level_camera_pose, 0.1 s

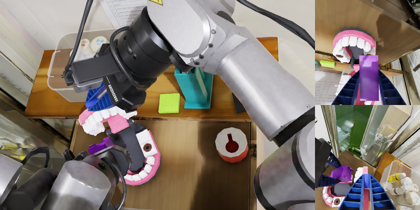R -287 558 319, -79 60 -12, -36 -30 89, 10. L -299 656 247, -19 81 55, -93 2 -36, 36. Camera 717, -25 85 46, 96 28 0
R428640330421560488464470589010 L425664312481581555407502464036

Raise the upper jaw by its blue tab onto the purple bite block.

R428640330421560488464470589000 L425665313481581555407502464000
